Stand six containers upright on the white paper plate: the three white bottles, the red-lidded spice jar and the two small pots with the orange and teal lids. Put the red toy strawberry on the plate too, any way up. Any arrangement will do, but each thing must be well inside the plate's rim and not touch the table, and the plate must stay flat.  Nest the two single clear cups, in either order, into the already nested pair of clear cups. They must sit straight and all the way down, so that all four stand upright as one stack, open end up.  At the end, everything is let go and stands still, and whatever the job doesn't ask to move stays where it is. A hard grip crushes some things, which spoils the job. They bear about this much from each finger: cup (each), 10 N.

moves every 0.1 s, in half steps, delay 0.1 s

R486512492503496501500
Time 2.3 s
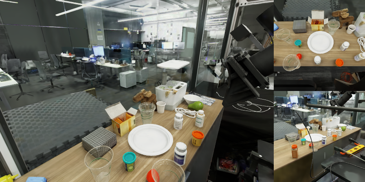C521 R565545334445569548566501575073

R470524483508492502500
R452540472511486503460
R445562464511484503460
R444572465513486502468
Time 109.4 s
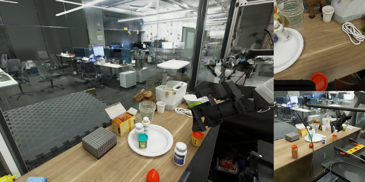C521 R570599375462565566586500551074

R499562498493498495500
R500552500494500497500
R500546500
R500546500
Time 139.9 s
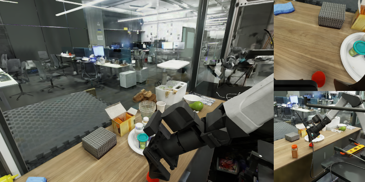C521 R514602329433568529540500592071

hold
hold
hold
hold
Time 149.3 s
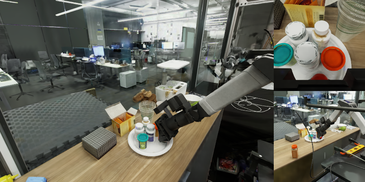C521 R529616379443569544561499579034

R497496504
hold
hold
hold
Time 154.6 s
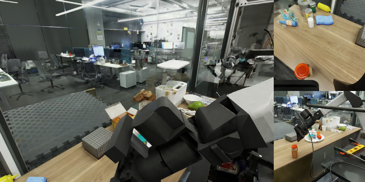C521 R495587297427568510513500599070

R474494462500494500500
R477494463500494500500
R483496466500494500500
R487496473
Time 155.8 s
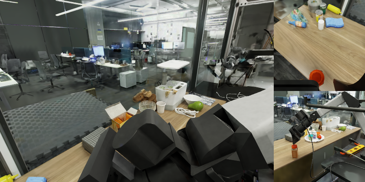C521 R488587287427568506507500600070

R496494493
R496494493
R495494491
R496494493
R499498494
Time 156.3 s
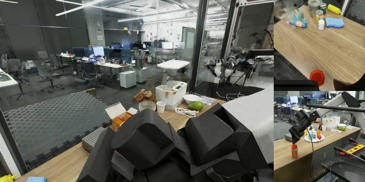C521 R488587287427568505507500600070

hold
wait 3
R496512500
R493522499
R488532500
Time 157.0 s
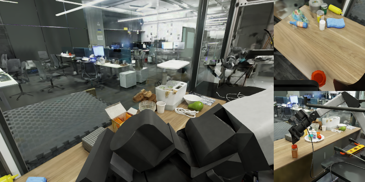C521 R488588286427568505506500600070

R484532500
R479522500
R475510500500498509500
R473496501501498513500
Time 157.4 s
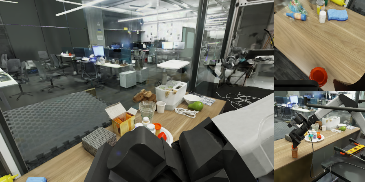C521 R489595286431572505507500600070

R470490501501498513500
R470490501502498515500
R470496501501498513500
R470500501501498513500
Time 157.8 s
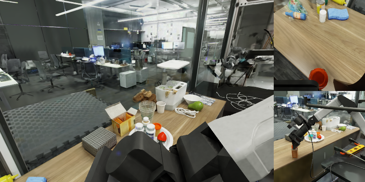C521 R488597286431572505507500600070

R475498500500498512500
R477490499500498512500
R477482499501498513500
R475480500501498513500
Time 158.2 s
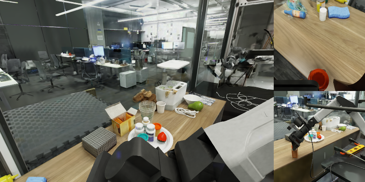C521 R488600286431572505507500600070

R477480499501498513500
R478482501501498513500
R482484501501500511500
R487488501501500506500
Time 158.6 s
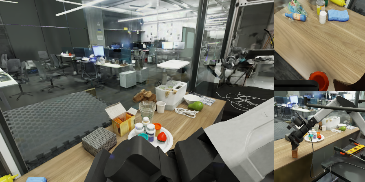C521 R486598286429570505507500600070

R496494500
hold
hold
hold
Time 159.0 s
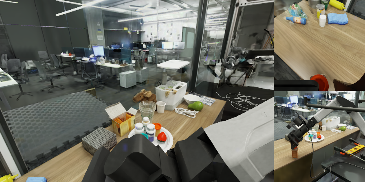C521 R485597287427568505507500600070

R500500500500500500460
R500500500500500500460
R500500500500500500460
R500500500500500500460
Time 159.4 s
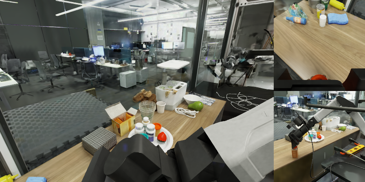C521 R485597287427568505507500600040

R500500500500500500461
R500500500500500500461
R508480502
R515462506
R526444522500506500490
R539428540500510500490
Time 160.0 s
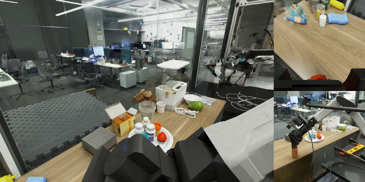C521 R485597287427568505507500600040

R550418561500514500490
R555416577501518502490
R559430597500522500490
R564450602501524497490
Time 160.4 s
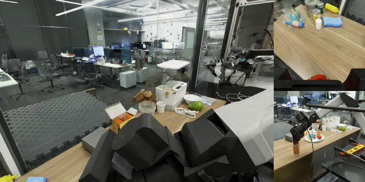C521 R488589292426567508511500599040

R570470596499524494490
R572478588499522494490
R568476584499522494490
R566470585500522496490
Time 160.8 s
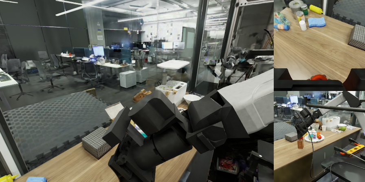C521 R494586306428568516521500598040

R562466587499522498490
R565466587500522500490
R565470587500522500490
R566474585499522498490
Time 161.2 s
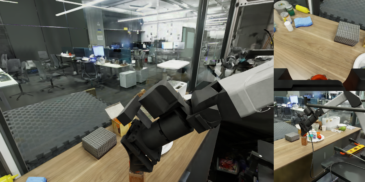C521 R499584320430568523531500595040

R562474582499520498490
R564474581499520498490
R563474579500520500490
R563472579500520500490
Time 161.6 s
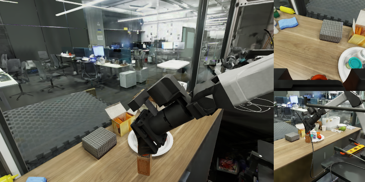C521 R505585333434568531542500591040

R563474579500520500490
R561474580500520500490
R558474580500520500490
R556474579500520500490
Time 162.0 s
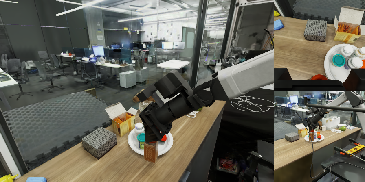C521 R512585346437568537551500586040

R540474555500514500490
R533474550501512502490
R528478546501510502490
R531482547500512500490
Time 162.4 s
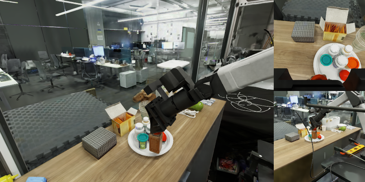C521 R517583354440568542557500582040

R532486544500510500490
R529490539499510498490
R527498531498508497490
R523500528498508497490
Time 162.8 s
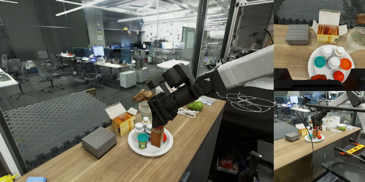C521 R519581360441567545561500579040

R524502526498508497490
R526506527497508495490
R527506528497508495490
R526504527497508495490
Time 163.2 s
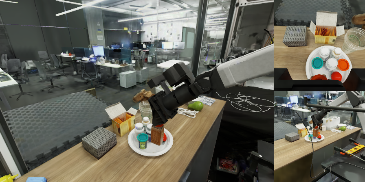C521 R520581362442566547562500578040

R523504521498506497490
R522502515496504497490
R520504512
R518504511
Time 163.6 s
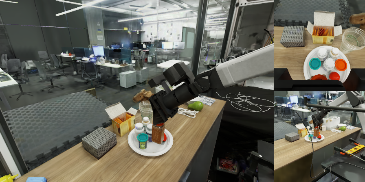C521 R521581364442567547563500577040

R518504511498504497490
R518504511
R517504509
R512502505
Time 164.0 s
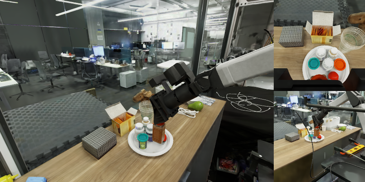C521 R522581365443567548564500577040

R507500501
hold
hold
R497496499
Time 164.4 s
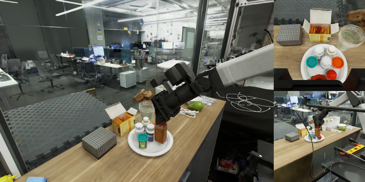C521 R523582366444568548565500576040

R497496499
R497496499
R497496499
R497496499
R497496499
R497496499
R492506502
R490516506
R484536512
R481552515
R481550515
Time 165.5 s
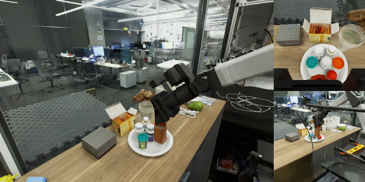C521 R523584366445569547565500576040

R481542515
R479524516506498506490
R476516518507498508490
R478514517507498508490
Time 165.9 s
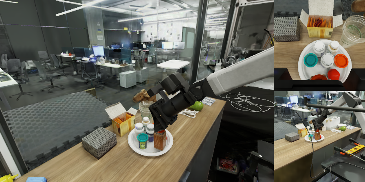C521 R522592367447571546565500576040

R479514516507498508490
R482516513506498506490
R484516512506498506490
R484518512505500504490
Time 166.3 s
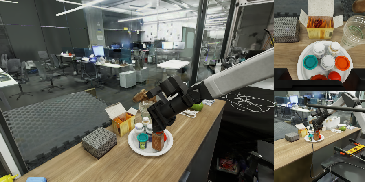C521 R521594368446570546565500576040

R485520511
R489516509
R492512507
R491508505
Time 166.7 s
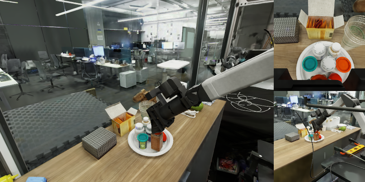C521 R520596369445570547565499576040

R493508504
R491508505
R492508507
R494506506
R495504503
hold
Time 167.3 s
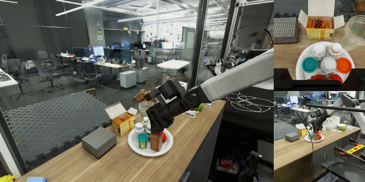C521 R519597369445569547565499576040

hold
hold
hold
R503504498
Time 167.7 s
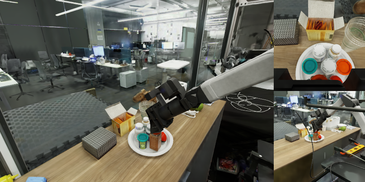C521 R519596370444568548565499576040

R503504498
R503504498
R503504496
R503504498
R503504498500500500514
R503504498500500500512
R503504496500498500511
R504506495
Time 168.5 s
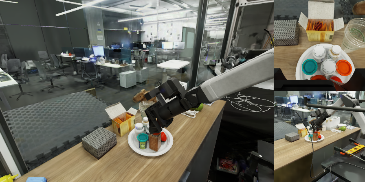C521 R518596370444567548565499576051

R508508493
R508508493
R506504494
R503502496
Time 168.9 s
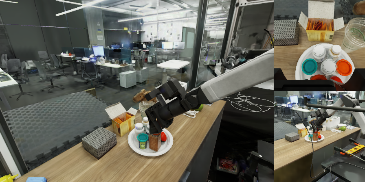C521 R518597370444567548565499576050

R509480491
R514460488
R521434481
R528404477500502500500
R537388472501502502524
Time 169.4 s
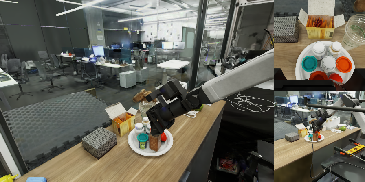C521 R520596368445569547564499576050

R546386472502504503524
R559428469500504500513
R561472470496506497500
R562504476495506496500
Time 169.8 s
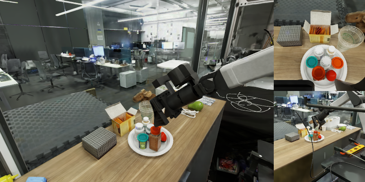C521 R525582364443566549564499576075

R552508487495508496500
R539492496501506502500
R524468505504506507500
R517456509508506509500
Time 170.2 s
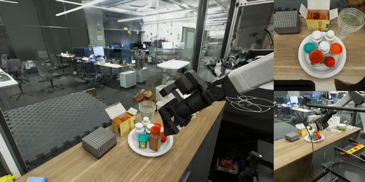C521 R534589359448572546565499576074

R511454512509506511500
R513458511509506511500
R515464510508506509500
R513464511508506509500
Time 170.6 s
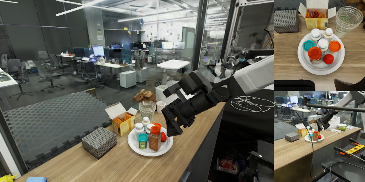C521 R536589358448572546566499575074

R507462512508504509500
R502458515509504511500
R500456516509504511500
R500456516509504511500
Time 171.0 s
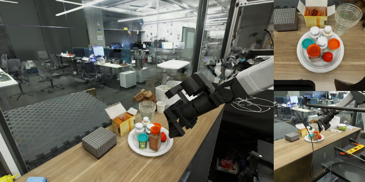C521 R538590358449572547566499575074

R499458514508504509500
R499458514508504509500
R498464513507504508500
R499476510504502507500
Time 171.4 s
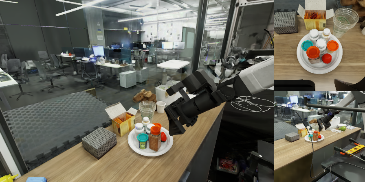C521 R538587359447570549567499574074

R498492505
hold
R499506498
R498506497
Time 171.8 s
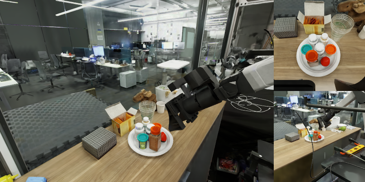C521 R538584360446567550568499574074

R498506497
R498504497
R498504497
R498504497
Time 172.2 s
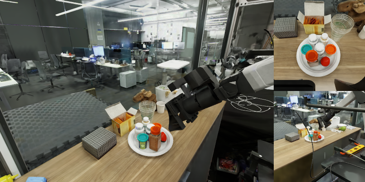C521 R538584360446567550568499574074

R498504497
R498504497
R499504498
R499504498
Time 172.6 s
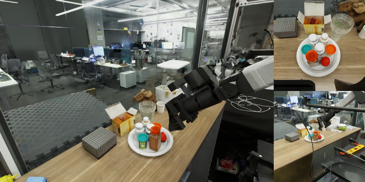C521 R538584360446567550568499574074

R499504498
R499504498
R499504498
R499504498
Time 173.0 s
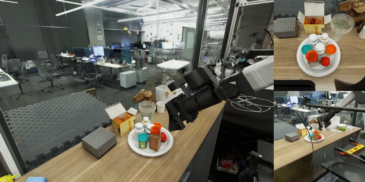C521 R538584360446567550568499574074

hold
R499504498
done
